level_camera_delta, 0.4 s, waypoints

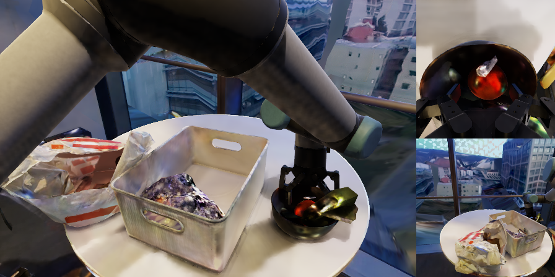R 250 468 512, -1 95 -31, 90 -12 -41, 80. Camera 534, -1 47 89, 100 2 0

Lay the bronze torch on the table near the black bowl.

R461388529497499488452
